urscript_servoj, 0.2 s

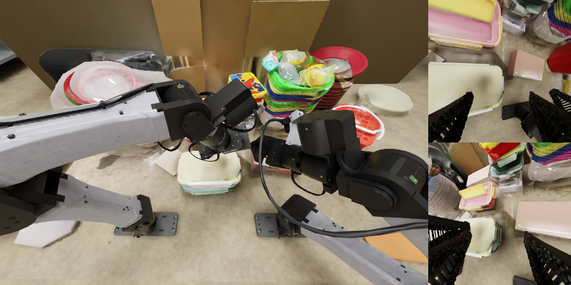R joints 36 27 44 -57 10 37, 165 -143 208, 70 32 -64, 6 -92 -39, 87. L joints -63 76 72 -58 -12 -67, 177 -35 200, 40 -31 -86, 5 -93 35, 90. Camera -86 1 553, 62 1 -78, 1 -100 -1
servoj([0.6359, 0.4639, 0.7701, -1.0010, 0.1686, 0.6536]) # right
rq_move(18) # right
servoj([-1.0966, 1.3237, 1.2488, -1.0064, -0.2159, -1.1762]) # left
rq_move(10) # left

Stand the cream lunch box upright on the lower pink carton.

servoj([0.8505, 0.5899, 0.8230, -1.0557, 0.4388, 0.8798]) # right
rq_move(3) # right
servoj([-1.0596, 1.1813, 1.1849, -1.0997, -0.3191, -1.1899]) # left
rq_move(7) # left
